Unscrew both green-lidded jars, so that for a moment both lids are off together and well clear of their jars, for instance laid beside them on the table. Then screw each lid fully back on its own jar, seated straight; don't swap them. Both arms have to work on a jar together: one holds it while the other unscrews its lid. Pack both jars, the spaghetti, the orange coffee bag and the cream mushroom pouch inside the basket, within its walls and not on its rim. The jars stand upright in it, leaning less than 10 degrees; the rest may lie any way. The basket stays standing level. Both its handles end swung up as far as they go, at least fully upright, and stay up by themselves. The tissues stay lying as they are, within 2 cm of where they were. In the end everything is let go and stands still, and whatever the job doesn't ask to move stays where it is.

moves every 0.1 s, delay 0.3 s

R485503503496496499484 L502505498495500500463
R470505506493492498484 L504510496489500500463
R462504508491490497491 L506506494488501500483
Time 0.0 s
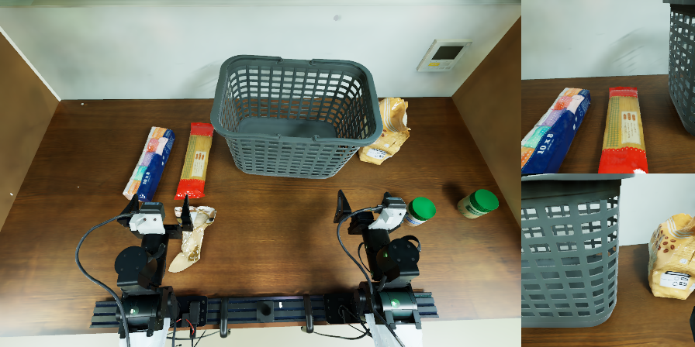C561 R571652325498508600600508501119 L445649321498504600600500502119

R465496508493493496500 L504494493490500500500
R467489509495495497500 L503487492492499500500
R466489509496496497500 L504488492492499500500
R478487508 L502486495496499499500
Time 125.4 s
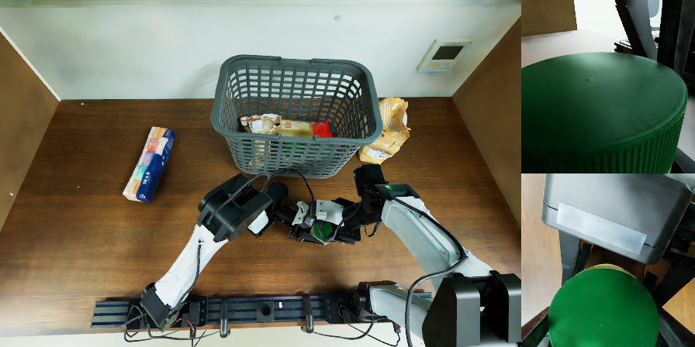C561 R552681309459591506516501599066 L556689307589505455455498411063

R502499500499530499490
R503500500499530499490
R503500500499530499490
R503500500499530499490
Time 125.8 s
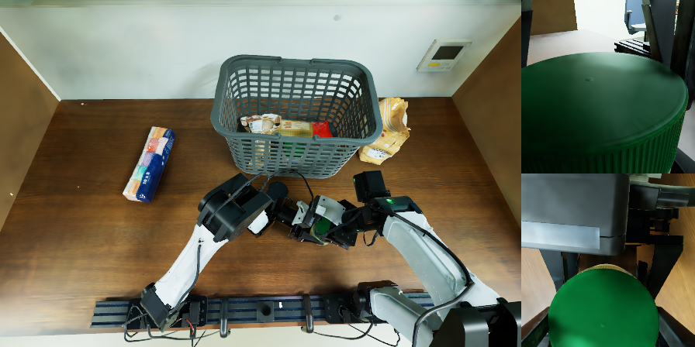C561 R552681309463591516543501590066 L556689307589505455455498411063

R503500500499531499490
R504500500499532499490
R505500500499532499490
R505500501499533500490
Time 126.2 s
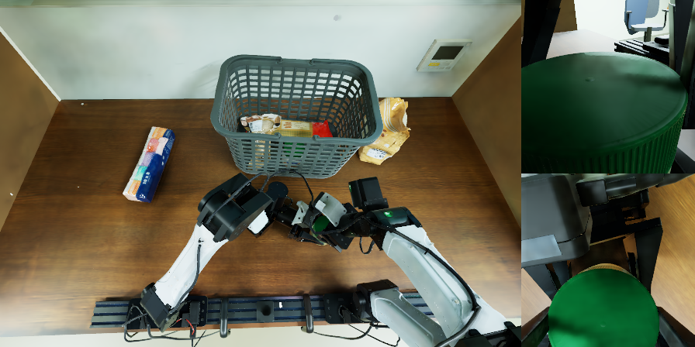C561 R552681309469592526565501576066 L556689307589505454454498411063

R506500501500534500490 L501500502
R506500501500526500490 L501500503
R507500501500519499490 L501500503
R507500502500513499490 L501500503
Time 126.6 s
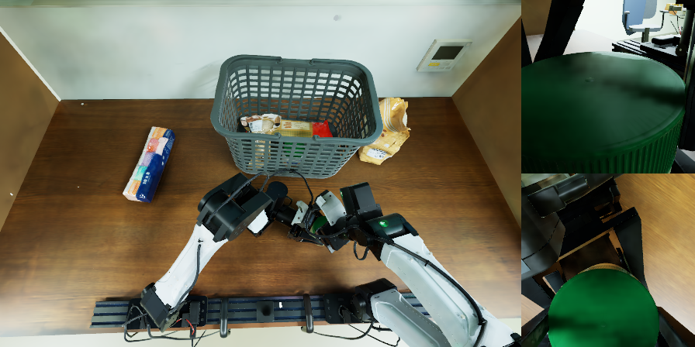C561 R551681309476592531580501559066 L556689307588504453453498412063

R507500502500512500490 L502500503
R507500502500511500490 L502500503
R507500502500511500490 L502500503
R506500502500511500490 L502500503
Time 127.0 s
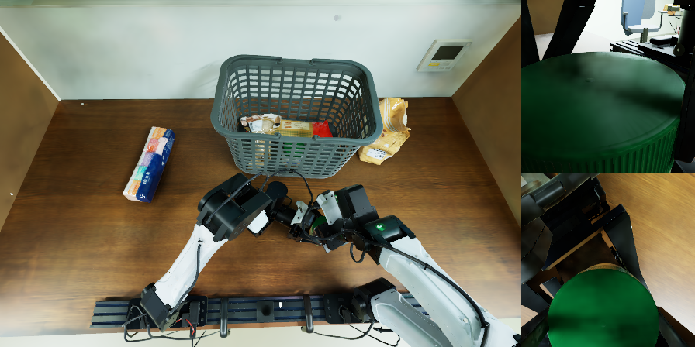C561 R551681309480592533586501551066 L555689307588504453453498412063

R506500501500510500490 L502500503
R506500502500510500490 L502500503
R506500502500509500490 L502500503
R506500502500509500490 L502500504
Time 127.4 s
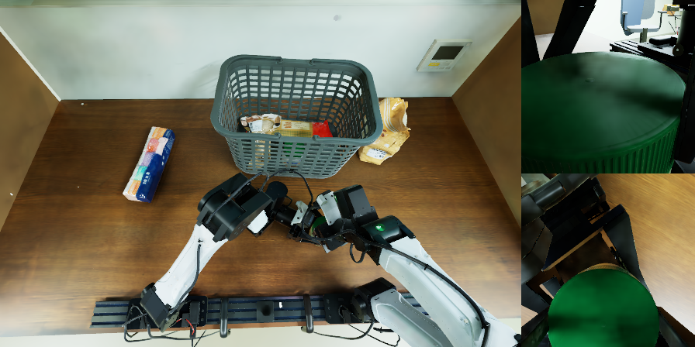C561 R551681309480592533586500551066 L555689306588504452452498412063

R506500502500508500490 L502500504
R505500502500508500490 L502500504
R505500503500507500490 L502500504
R505500502500506499490 L502500504
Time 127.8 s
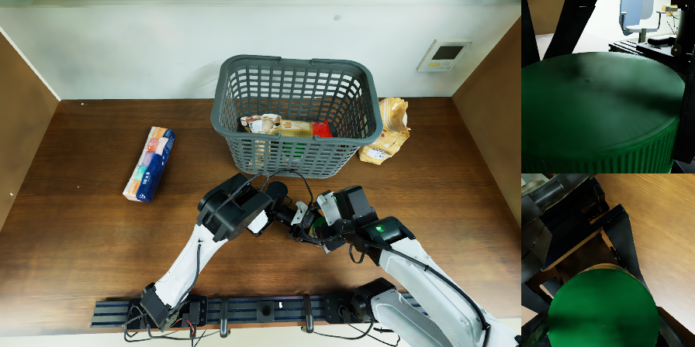C561 R551681308480592533587501550066 L555689306588504452452498412063

R505500502501503499490 L502500504
R504500502 L501500504
R504500502 L501500503
R504500502 L501500503
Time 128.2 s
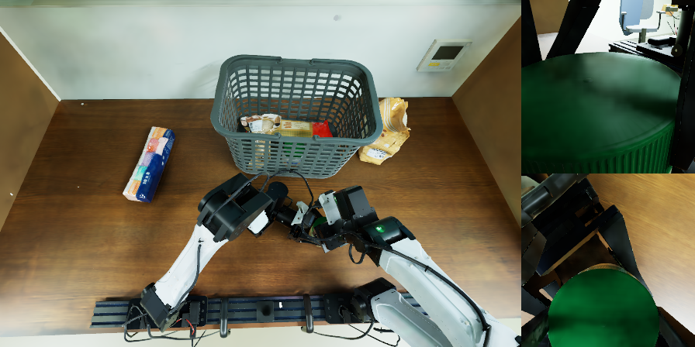C561 R551681309481592534590502544066 L556689306588504452452497412062

R503500502 L501500502
R503500502
R502500501
R502500501
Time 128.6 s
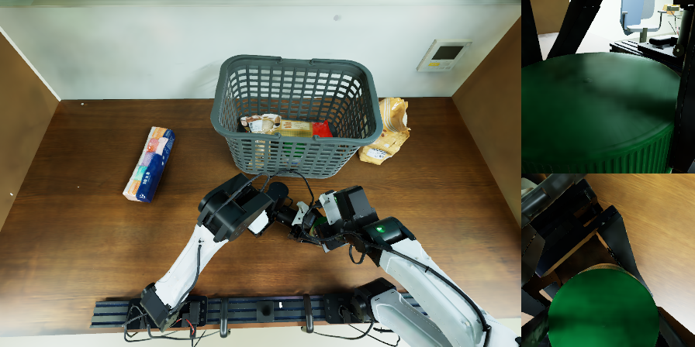C561 R551681309481592534590502544066 L556689306588504453453498412062

R502500501
hold
R501500501500506499490
R500500501500513499490
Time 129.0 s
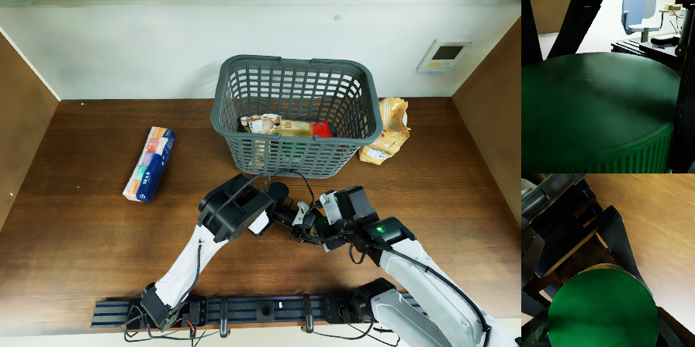C561 R552681309481592534590502544066 L556689306588505453453498412062

R500500501500512499490
R501500501500511500490
R501500501499509501490
R501500501499508501490
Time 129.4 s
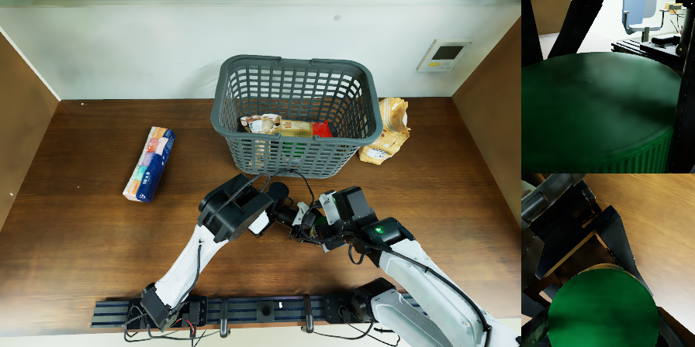C561 R552681309483592535590500543066 L556689306588505453453499412062

R501500501500507501490
R501500501500506500490
R501500501500506500490
R501500501500505500490
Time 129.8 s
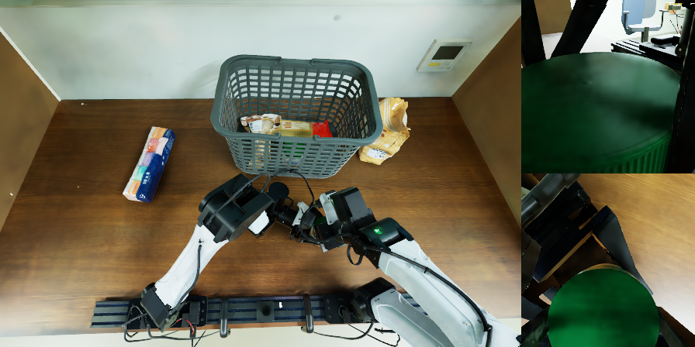C561 R551681309485592536592500539066 L556689306588505453453499412062

R501500501500505500490
R501500501500505500490
R501500501500505500490 L499500501499500500527
R502500501500504500490 L499500501499500500527
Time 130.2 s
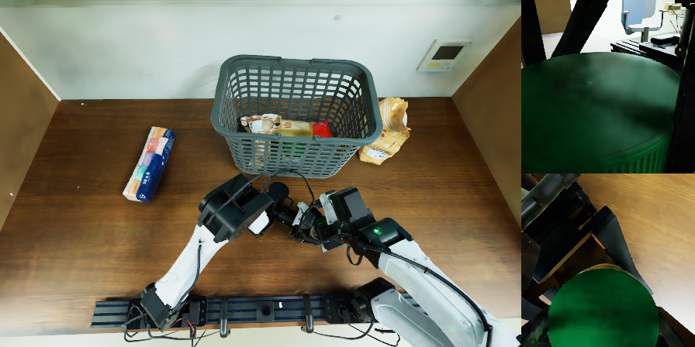C561 R551681309485592536592500538066 L556689306588505453453499412062

R497501499499497500490 L497501496498503501517
R483501493497483502490 L495500486497509500500
R480501492497479503490 L495499484497510500500
R481501492497479503490 L495499484498510500500
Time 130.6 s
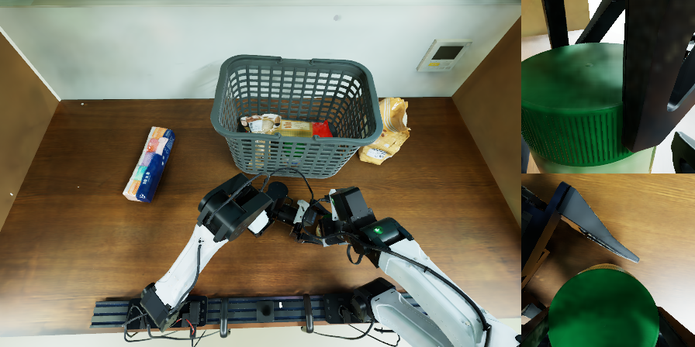C561 R557680311496591540599497517066 L557689310592506461461501408088

R481501492497479503490 L490498487498510499500
R482501493497480502490 L486495492499508498500
R483501493497481503490 L484495496499507499500
R485501493497484503490 L485496498500505499500
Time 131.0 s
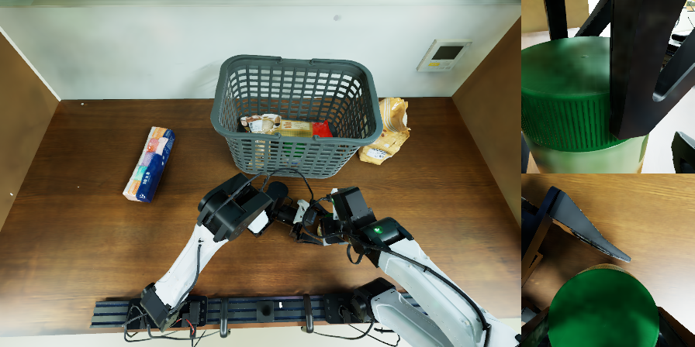C561 R557680311497591541599496516066 L557689309591506459459498409088

R488501494497487503490 L486495496501505499500
R491500495498490502490 L487495496500504499500
R494500497499493501490 L486494497500504499500
R497500498499496500490 L486494497500504499500
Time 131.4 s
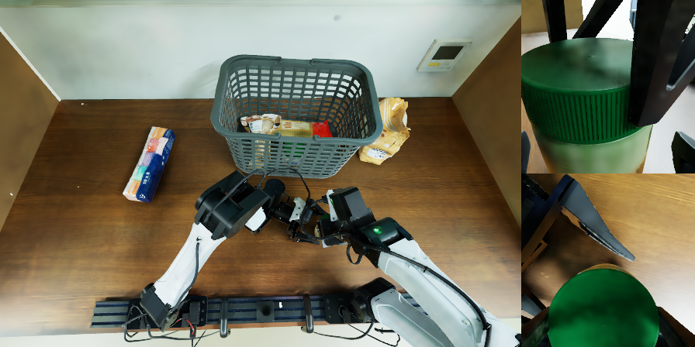C561 R555681310492592539597498525066 L554689310590505457457497410088

L488494496501504499500
L491494494501504498500
L494494493501504498500
L495494492501504498500
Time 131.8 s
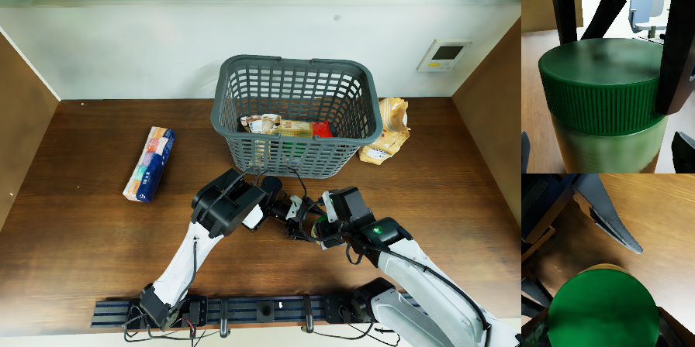C561 R552681310487592537595500532066 L551689312590506457457497410088

L495495492500504499500
L495495492500504499500
L496494494501503498500
L497495497
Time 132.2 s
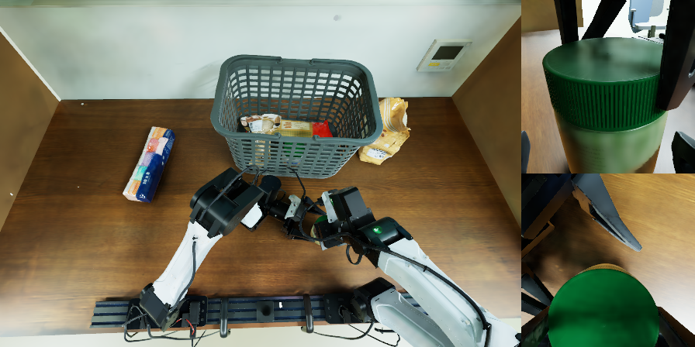C561 R552681309487592537594500533066 L551689312590506456456497410088

L498496499
L499498500
hold
hold
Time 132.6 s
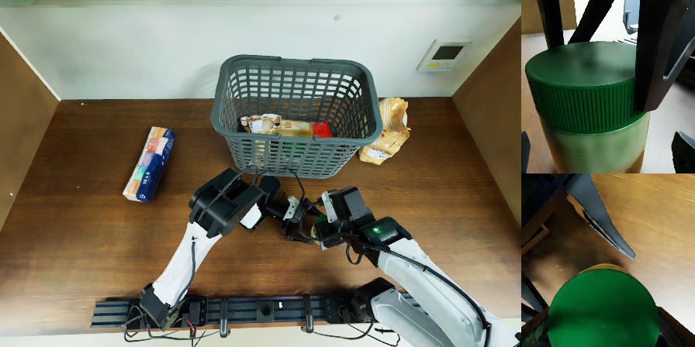C561 R552681309487592537594500533066 L550688310588505454454497411088

hold
hold
R502485501
R502470501
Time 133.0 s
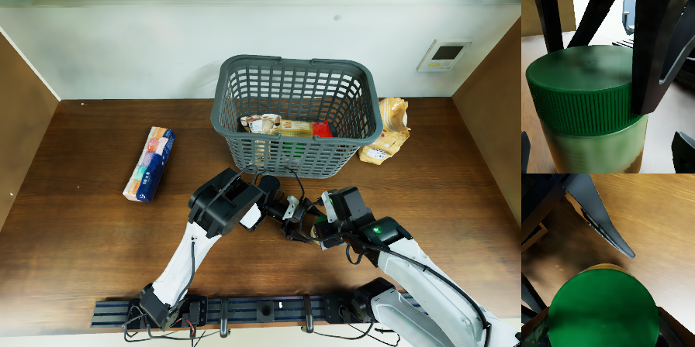C561 R552681309487592537594500533066 L549688310588504453453498412088

R500467505503500501490
R497457513508500503490
R498452511508500503490
R499457511507501503490
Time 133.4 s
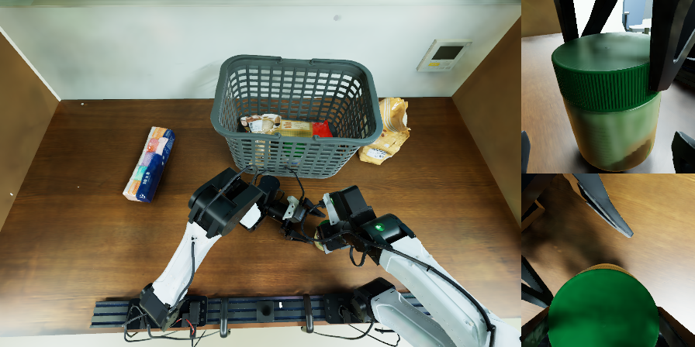C561 R554678306490595531594500533066 L549688310588504453453498412088

R502455513509503503490
R508454510508504502490
R511449510509506501490
R509458512510505501490
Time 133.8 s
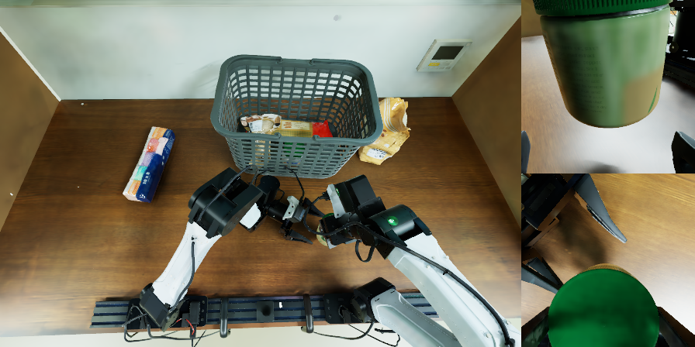C561 R554667307489594531594500533066 L549688310588504453453498411088

R507458514511506502490
R508456515510508502490
R509449518512510502490
R508460517510509501490
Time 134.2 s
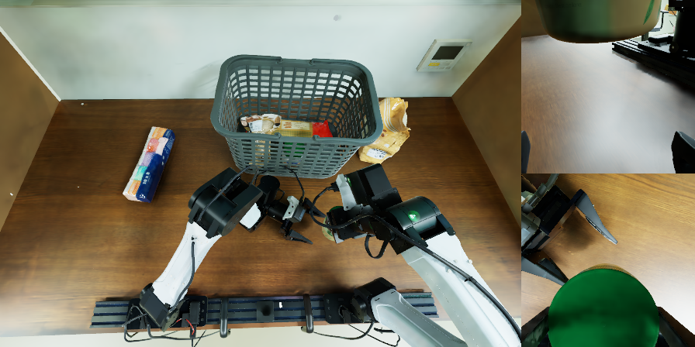C561 R555655307490594534595500530066 L549688310588504453453498411088

R509462517510510501490
R509458517509511501490
R509450520511512501490
R508460518511511501490
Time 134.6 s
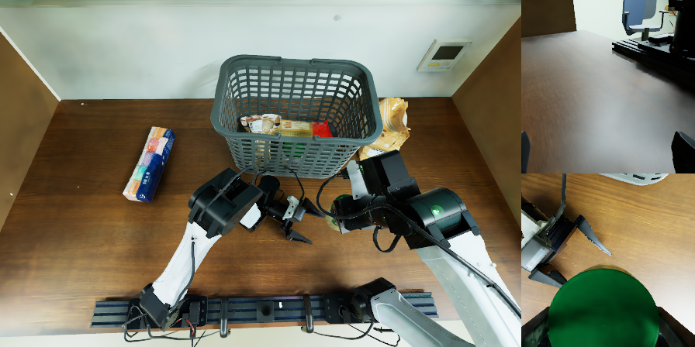C561 R556643310490591539597501524066 L549688310588504453453498411088

R509461518511511501490
R510459517510512501490
R509450521511513501490
R509461517510511501490
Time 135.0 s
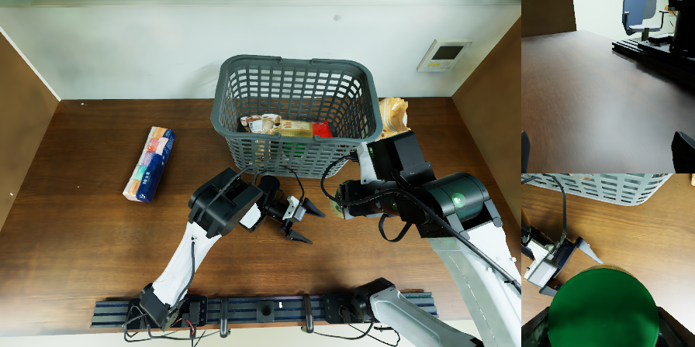C561 R556632314492589545599501516066 L549688310588504453453498411088

R509462519511512501490
R510460520510513501490
R510452524512515501490
R510462519511512501490
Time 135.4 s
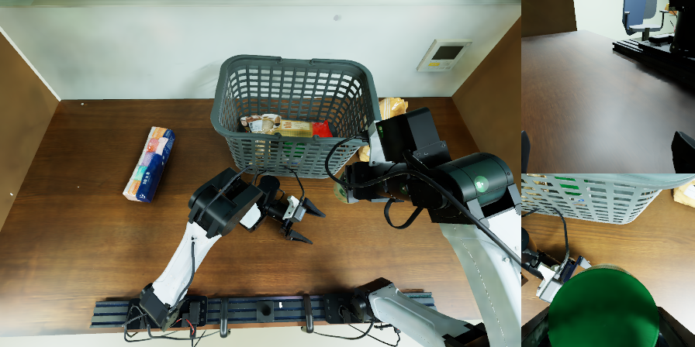C561 R557621318494587550600502509066 L549688310588504454454498411088

R510466524511513501490
R510467529510514501490
R510464537511515501490
R511473527509513500490
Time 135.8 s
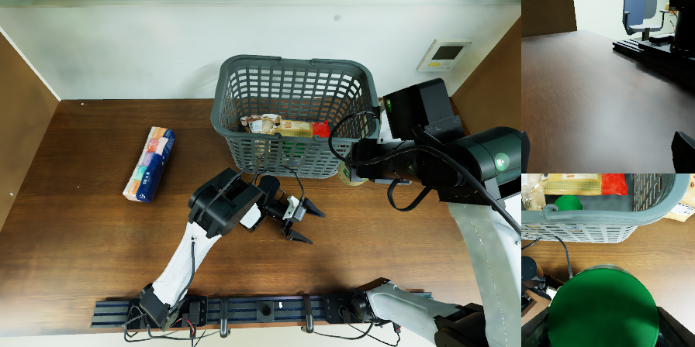C561 R557610324498583555600504498066 L549688310589504454454498411088

R511477529509513500490
R513479534509514500490
R512478543510516501490
R512483533508513500490
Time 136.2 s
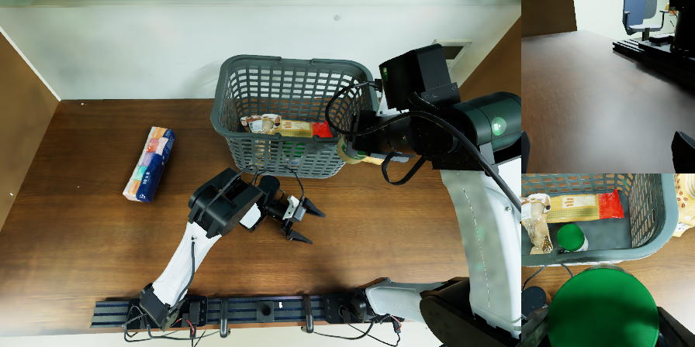C561 R556604334501581559599506490066 L549688310589504454454498411088

R512488533508514500490
R513489536509515500490
R513491544509517500490
R513492534508514500490
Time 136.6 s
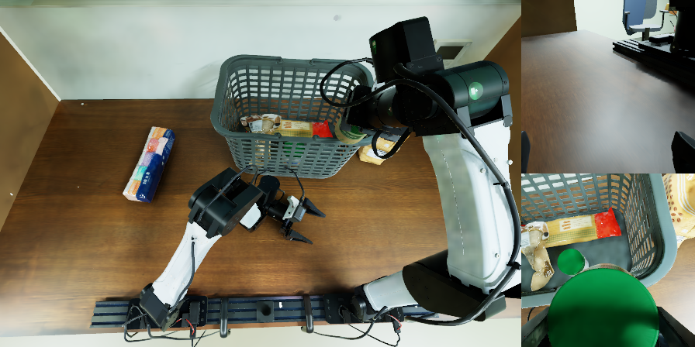C561 R555602345506579561598507481066 L549688310589504454454498411088

R513499531506514500490
R512502531505515500490
R512507537505517500490
R512505529505514500490
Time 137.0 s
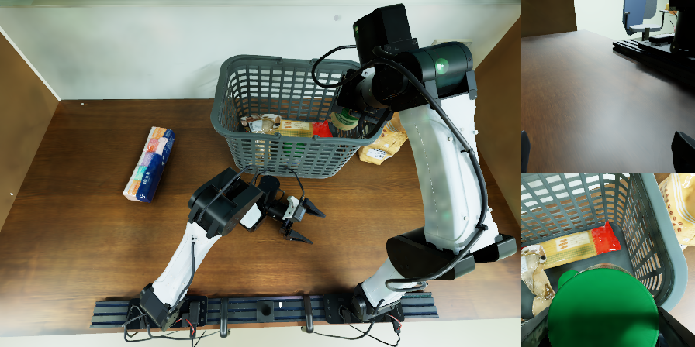C561 R555605355512579560595508471066 L549688310589504454454498411088

R513509526504514500490
R513509527505515500490
R513516531503517500490
R513511526503514499490
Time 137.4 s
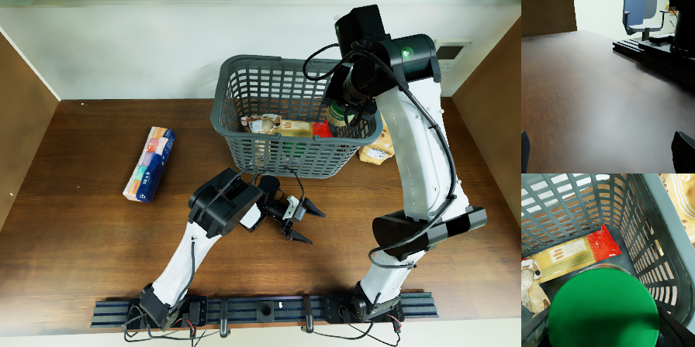C561 R554612364517581556592508461066 L549688310589504454454498411088

R513513524503514499490
R515513522504515499490
R515518526503517499490
R515512523504514499490
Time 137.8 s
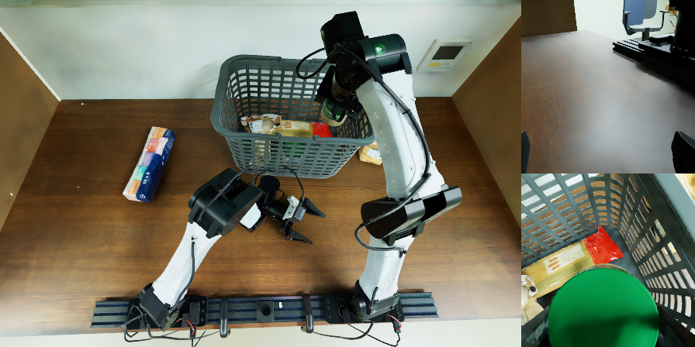C561 R554621372521583551587507452066 L549688310589504454454498411088

R515517520503515498490
R515518518503515498490
R515524521502517498490
R514518519502514498490
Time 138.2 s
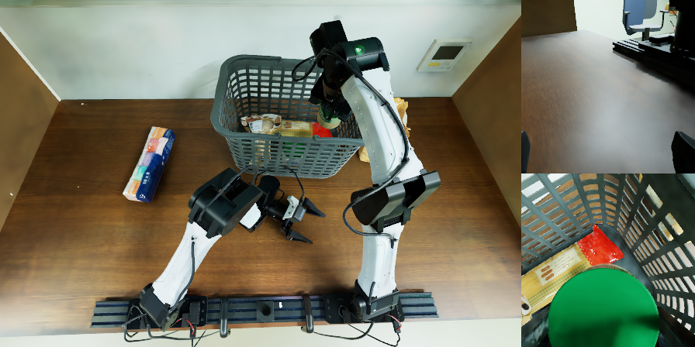C561 R554630377526585545582506443066 L549688310589504454454498411088

R514521511501515498490
R514520505500517499490
R513525502499518498490
R512534497496518499490
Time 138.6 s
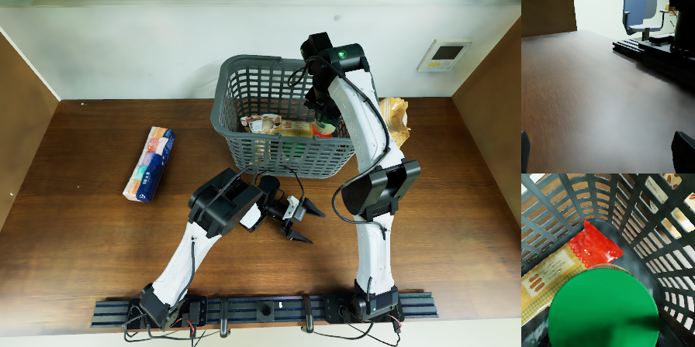C561 R553641381530588538575503434066 L549688310589504454454498411088

R512536493496518500490
R513535488495517501490
R511531489497514502490
R509524492499511502490
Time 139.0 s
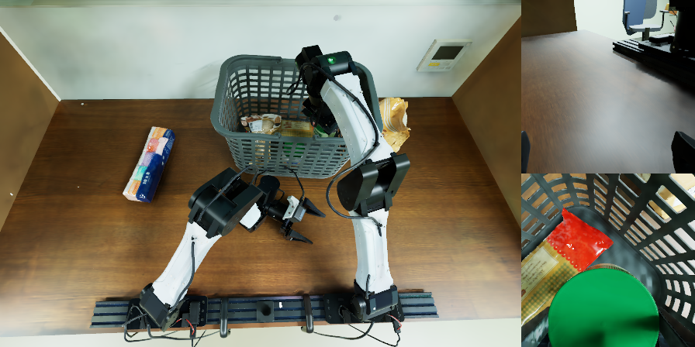C561 R554653378535591524563497422066 L549688310589504454454498411088

R509515494501509502490
R510503497504508502490
R510498500505506501490
R511493502507504501490
